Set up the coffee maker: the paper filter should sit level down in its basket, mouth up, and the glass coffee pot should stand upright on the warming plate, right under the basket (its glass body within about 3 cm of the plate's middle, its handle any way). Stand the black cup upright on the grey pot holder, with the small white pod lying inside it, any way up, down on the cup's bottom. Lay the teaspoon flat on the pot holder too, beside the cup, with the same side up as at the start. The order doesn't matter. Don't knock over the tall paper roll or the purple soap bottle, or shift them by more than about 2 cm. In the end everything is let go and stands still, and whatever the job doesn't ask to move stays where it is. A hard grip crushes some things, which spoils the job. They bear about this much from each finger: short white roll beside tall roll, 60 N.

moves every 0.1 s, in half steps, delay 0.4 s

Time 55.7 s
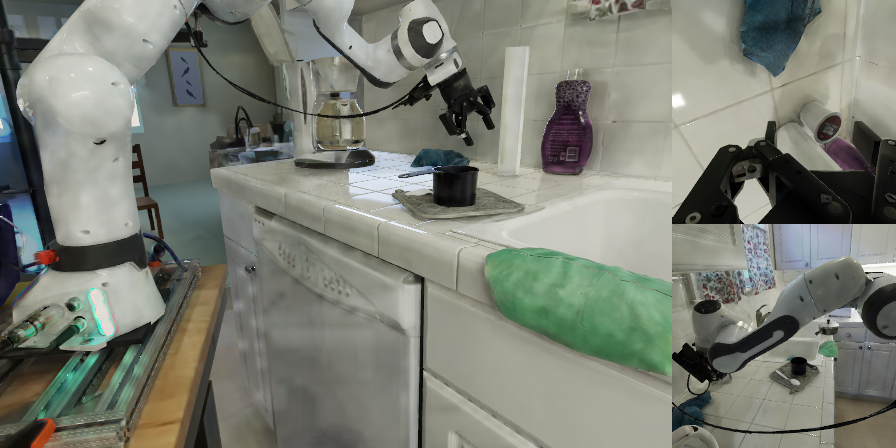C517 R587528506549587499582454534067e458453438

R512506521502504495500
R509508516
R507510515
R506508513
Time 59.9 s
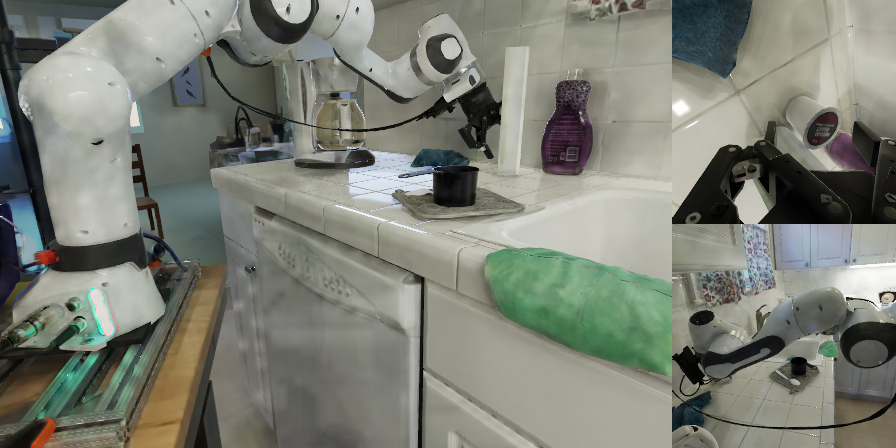C517 R599536502551586493585452520067e466469441

R534524507
R527518507
R521512508
R517508508
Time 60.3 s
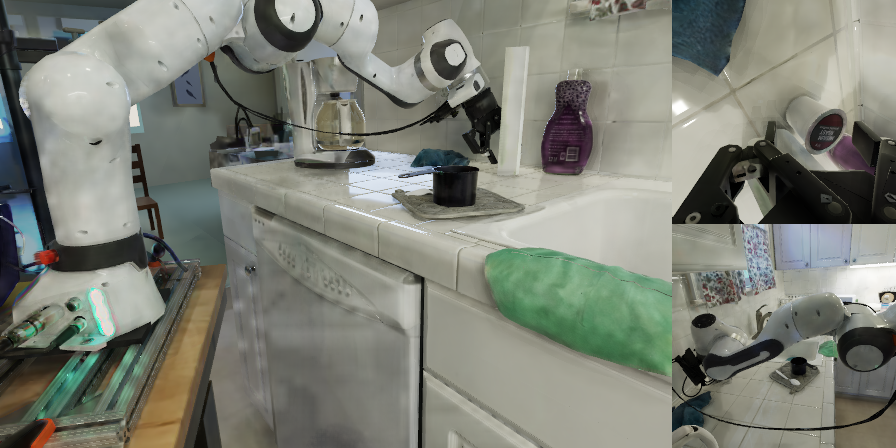C517 R601539502551586494585452521067e468472441

R514504507
R512504508
R511504506
R512502508
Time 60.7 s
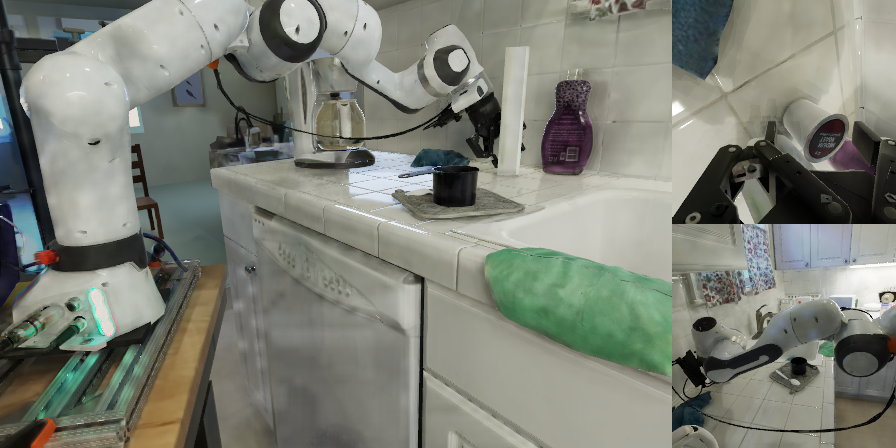C517 R603542502551586494585451521067e469476441

R512492508
R510486508
R508486507
R504488505
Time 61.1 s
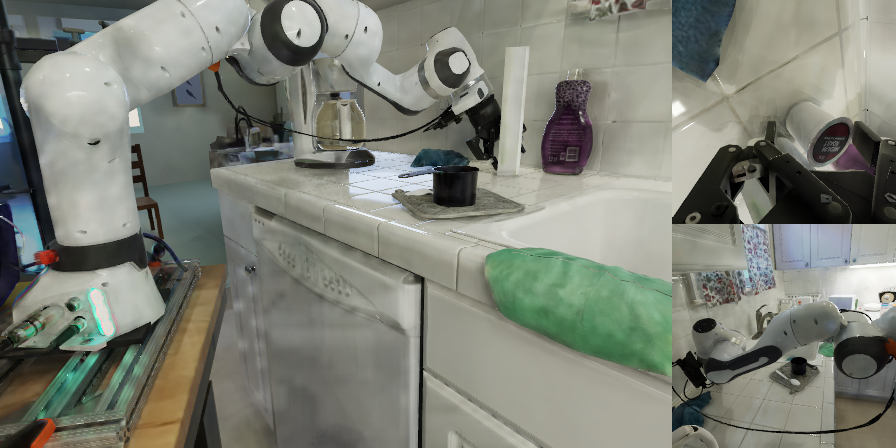C517 R603543501551586493585451521067e470477441

R501490502
R500494500
hold
hold
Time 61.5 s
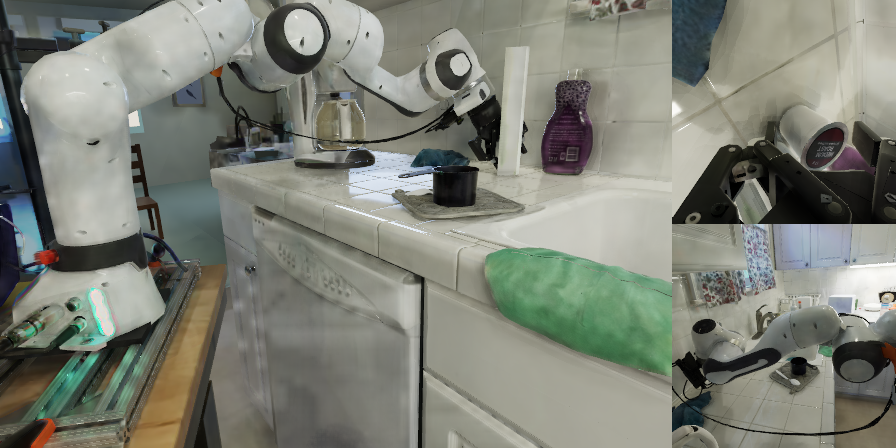C517 R605543502552585494584451522067e471480441

hold
hold
hold
hold
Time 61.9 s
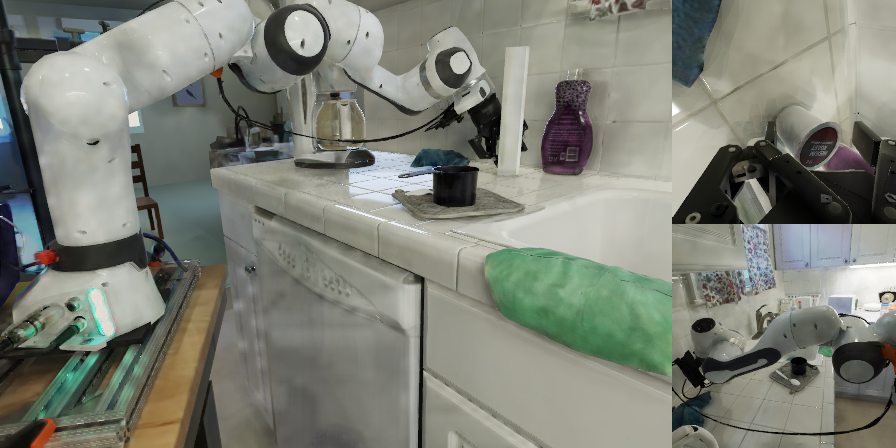C517 R605542503552585494584450522067e471481441

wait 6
R497502499
R499504498
hold
hold
R500500500502500499460
R500498500502500499460
R501498502502500499460
R501496502502498499460
R499500503502498499460
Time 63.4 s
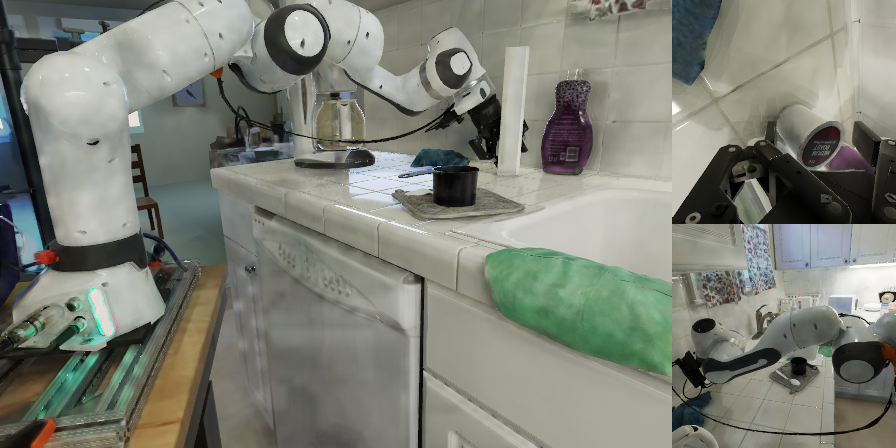C517 R605543502552585494584450522066e471481441

R499502503500498500460
R499504503500498500460
R499504503500500500460
hold
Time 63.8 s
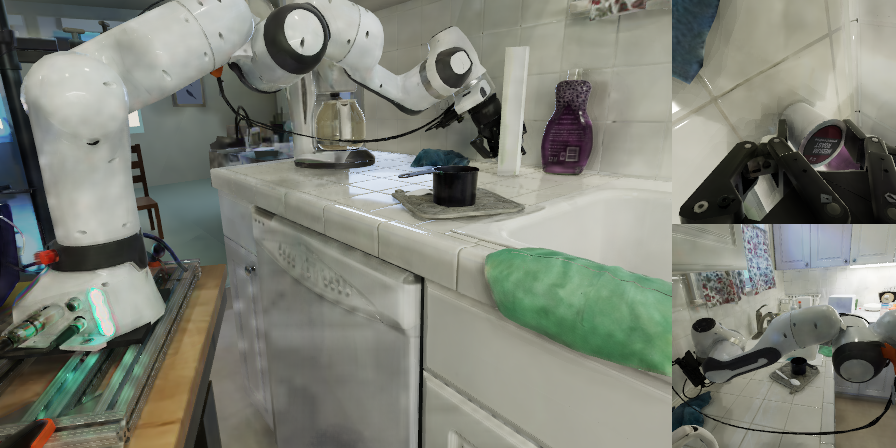C517 R605542502552585494584450522049e471480441

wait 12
R493496510
R487488519
R476474535
R467462543
R464450547
R463438545
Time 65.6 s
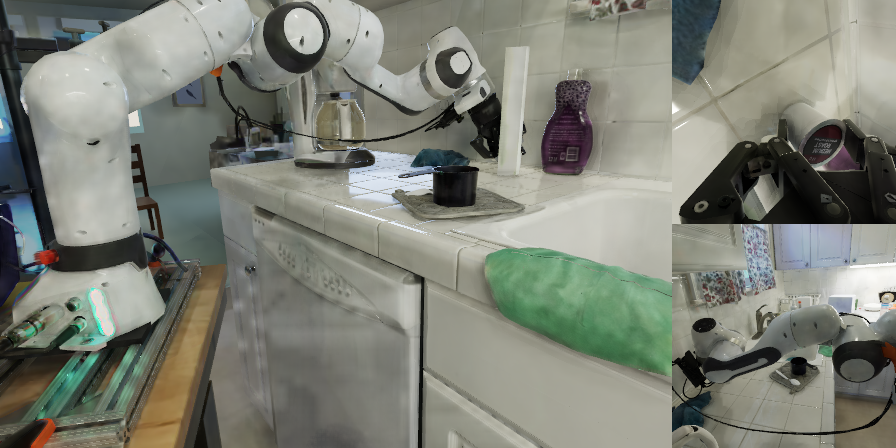C517 R605542503552585495584450522049e470480441

R460428533
R459424525499506503490
R439430501500506504490
R420438479499508507490
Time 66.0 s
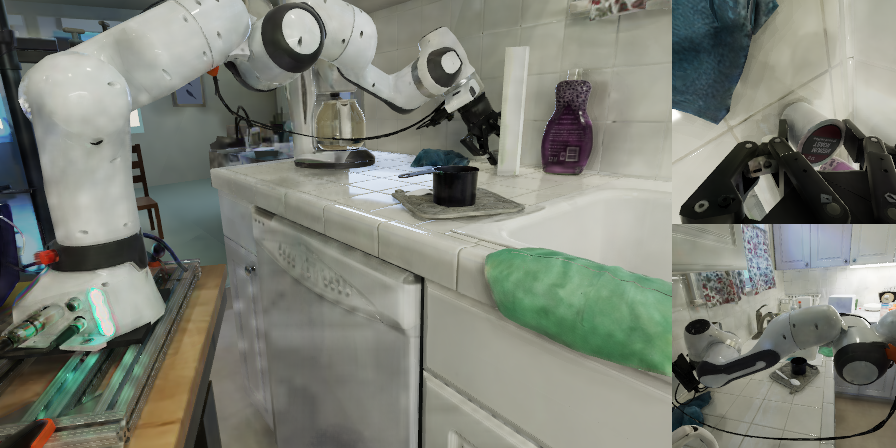C517 R600541511552585497583450524048e468479443

R386446446499508512490
R359448421499508513490
R343452384498508516490
R327484345495508524490
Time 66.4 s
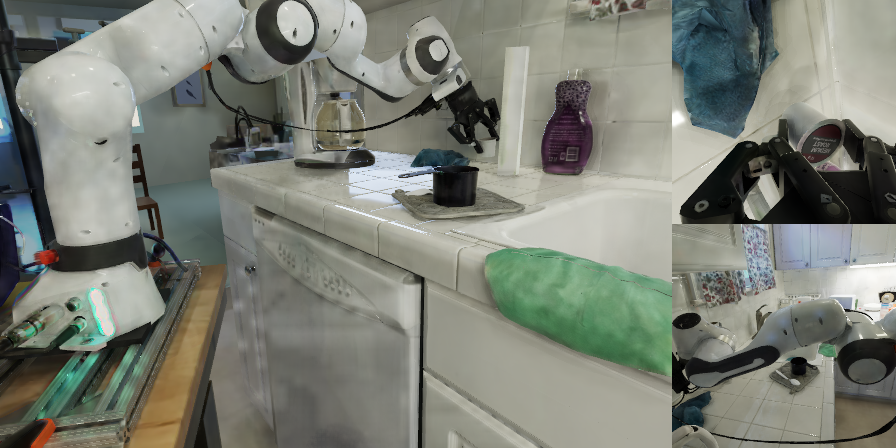C517 R593534518551586498584451524048e464473445

R326532300491508533490
R333576270489508538490
R349594257487506539490
R368576266492502536490
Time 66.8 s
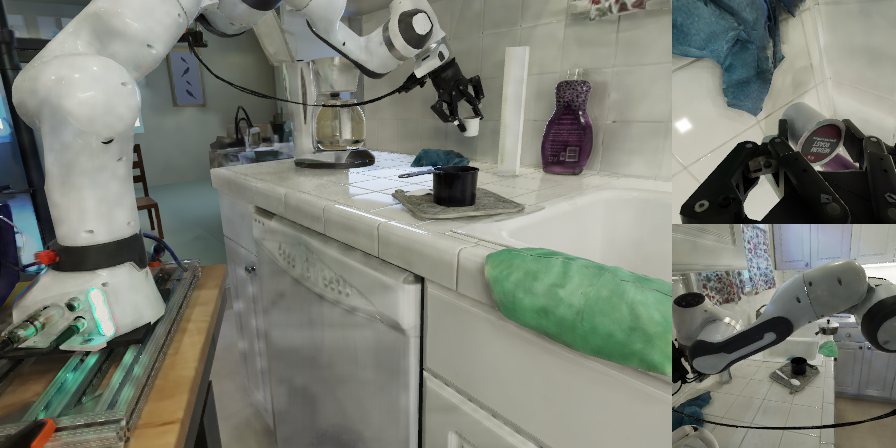C517 R580514516551586503584450520048e453450440

R401526286500500529490
R428474306505498522490
R448450317508498518490
R457446322507498516490
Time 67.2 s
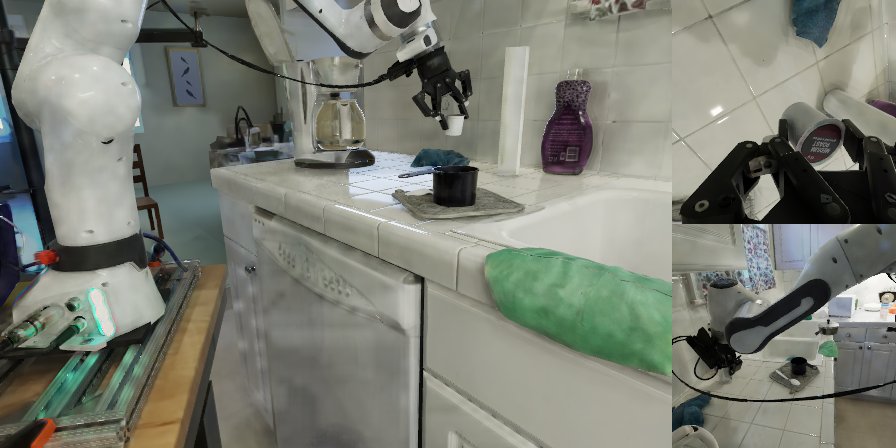C517 R563520490537593497591464518048e443432427

R461452325506498517490
R464456328506498519490
R469462349506498517490
R473466367505498515490
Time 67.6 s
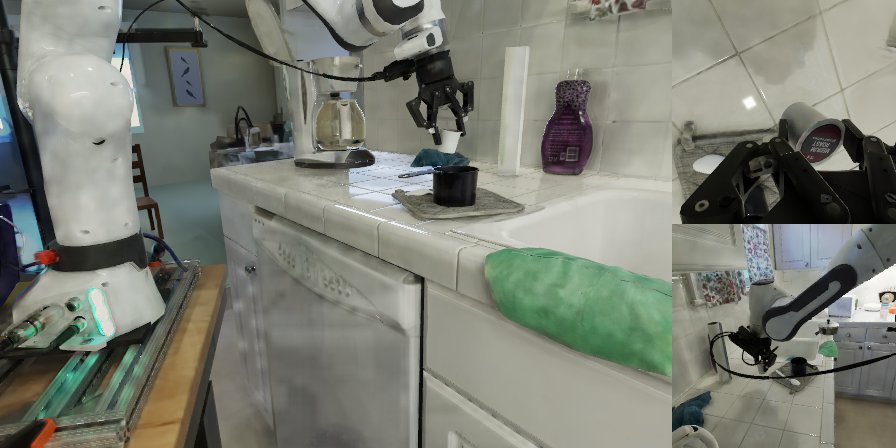C517 R554523461525597497596476516048e435423414

R479472389503498512490
R482478401503498512490
R488488429501498508490
R494496452501498506490
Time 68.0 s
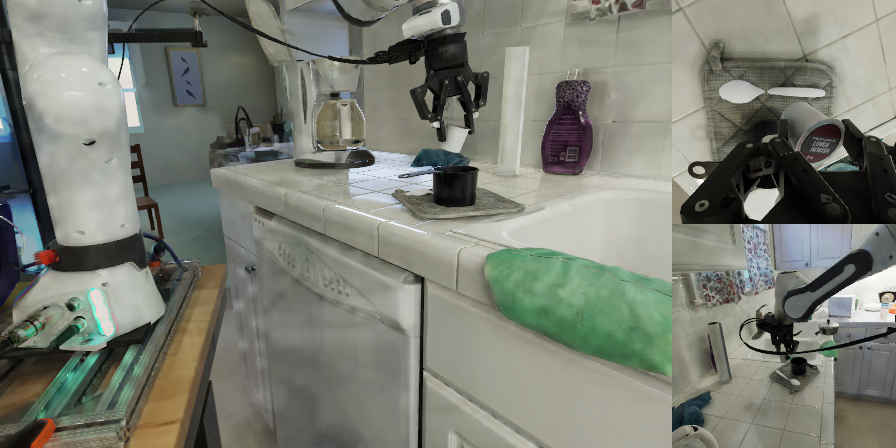C517 R549520436516599500598484515048e429419404

R497494475
R501488488
R505482491
R507480490
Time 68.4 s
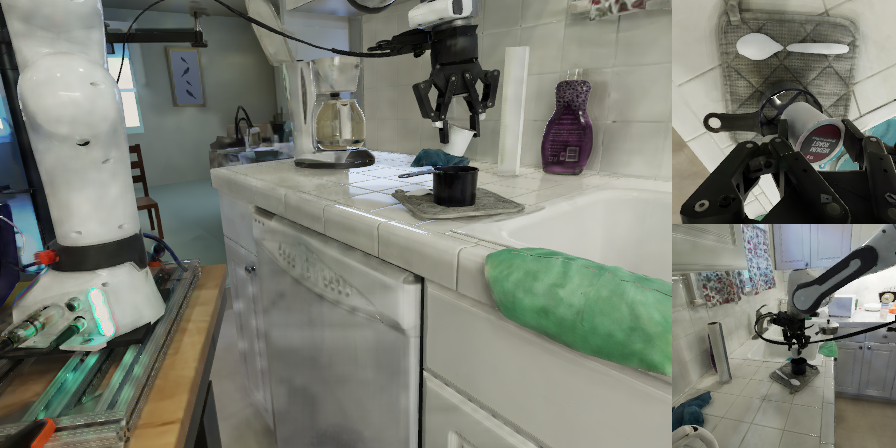C517 R546520422511599501598489515047e427418400

R507478492
R507478492
R507480492
R507482490
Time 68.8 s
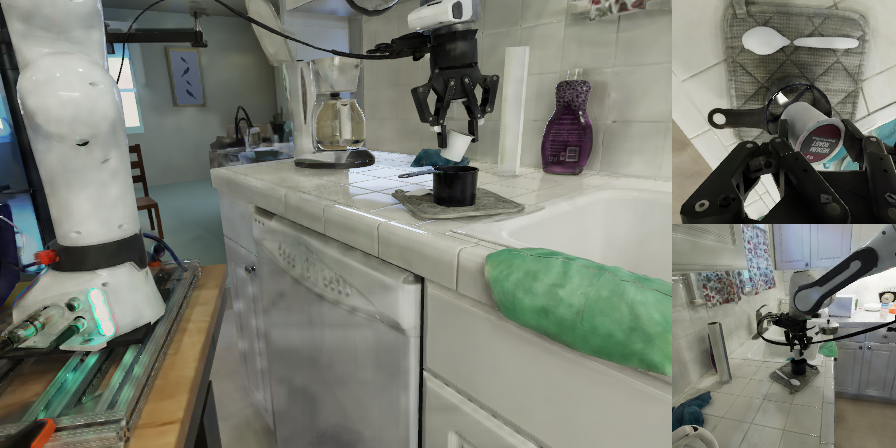C517 R545521421510599501598490515047e427418399

R506488493
R503494497
hold
hold
R501504502
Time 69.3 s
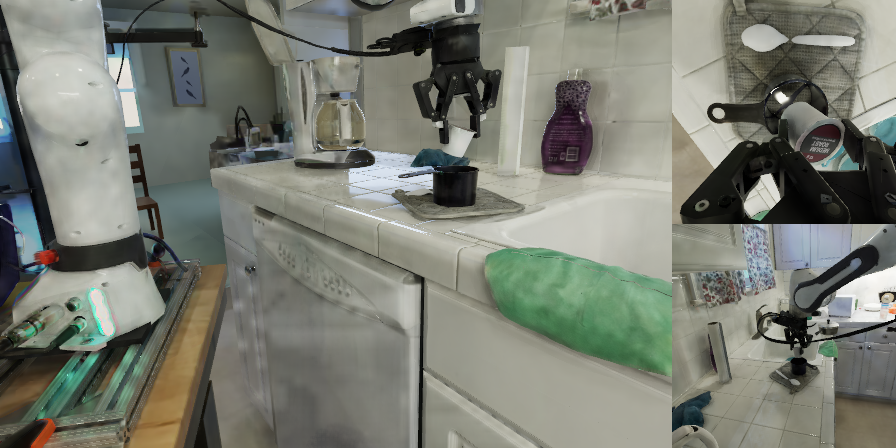C517 R546519420510599501598490516047e427418399

hold
hold
hold
hold
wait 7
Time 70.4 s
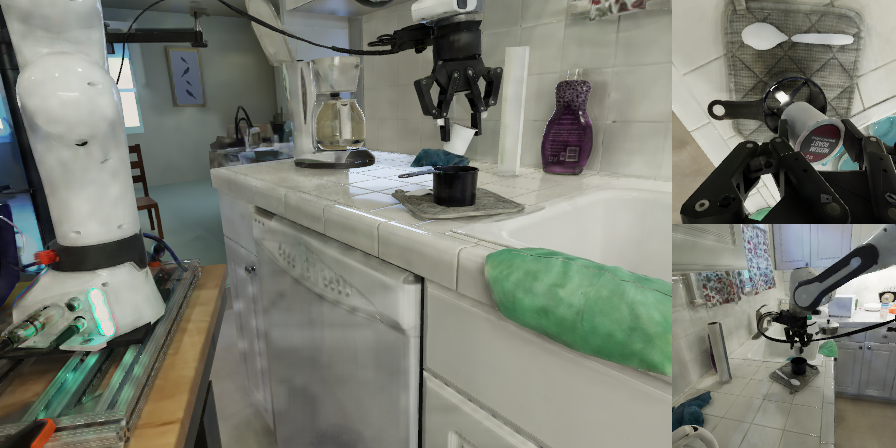C517 R546519420510600501598490516047e427418399

hold
R503514501495500498490
R503528501490500498490
R503544501490500498490
R505554498489502496490
R505554496491502495490
R502550495493504494490
R501532493494502496490
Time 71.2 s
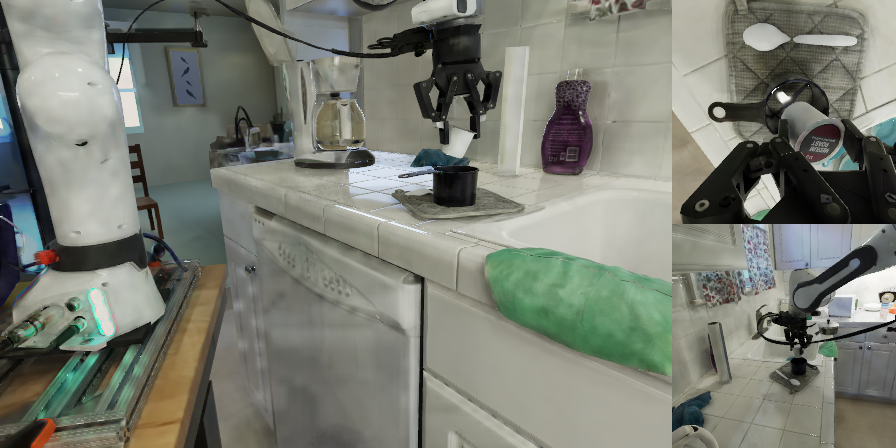C517 R546521421509600500598491517047e428418400

R499518494496502495490
R500506496496502495490
R500500496498502495490
R500500496498502495490
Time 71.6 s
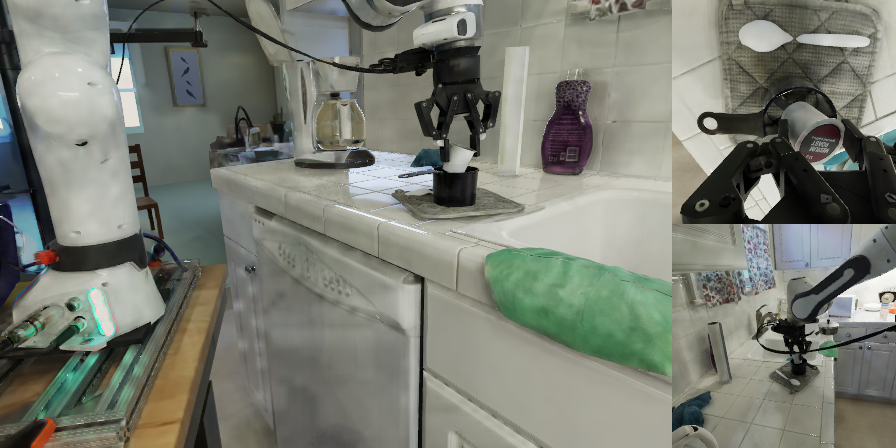C517 R546528421509600498598492517047e431419402

R500500496498502495490
R498500495496502495514
R496500495498502496511
R493498499499502498511
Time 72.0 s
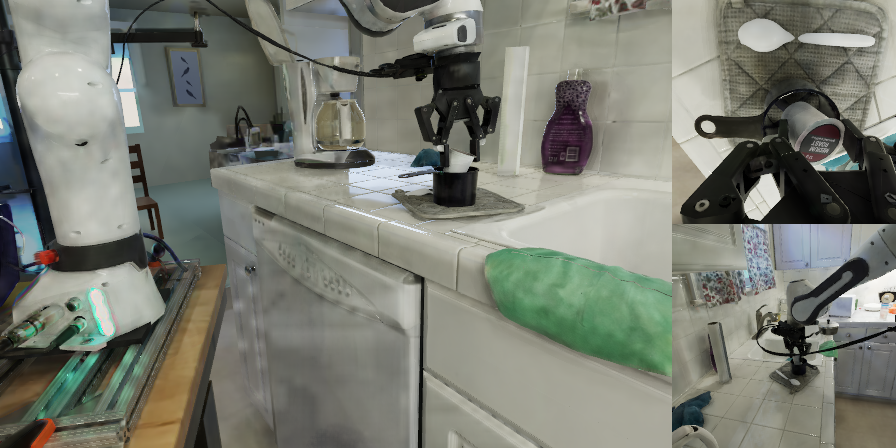C517 R547529421508600497598492517047e431420402

R494496501500500500506
R494494501
R496496502
hold
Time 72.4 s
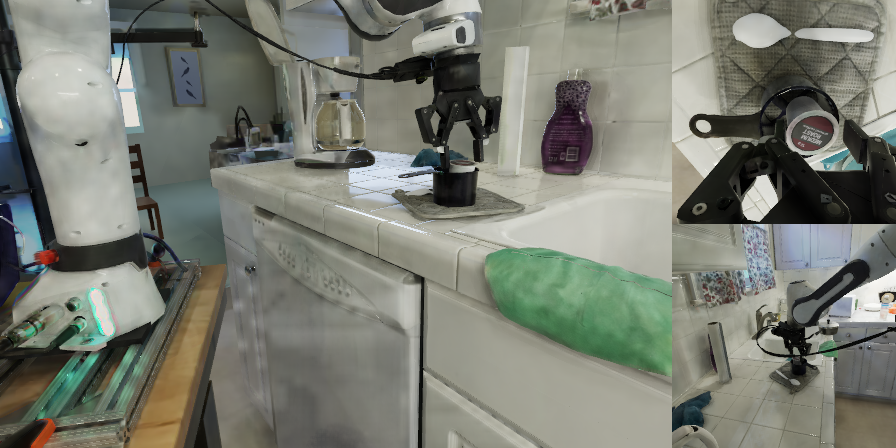C517 R547530420510599496598490516055e431420402

hold
hold
hold
hold
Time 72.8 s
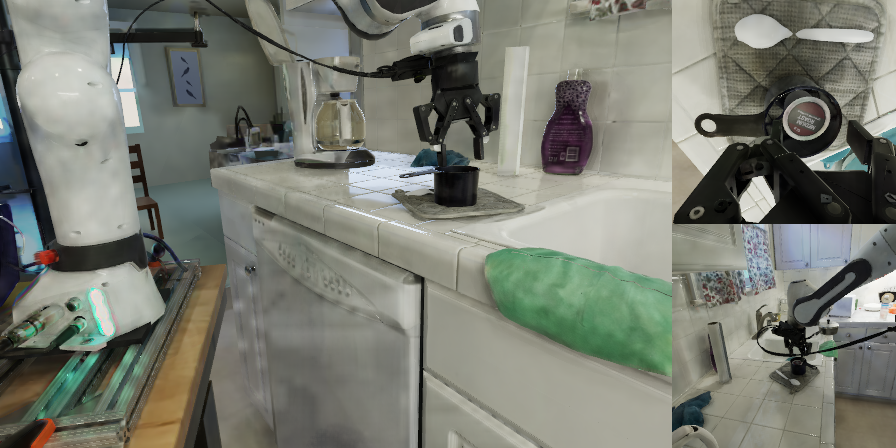C517 R547529420511599496598490516059e430419402

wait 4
R497472499
R494444501
R493404503
R489374505
R489382505
R491402504
R495442502
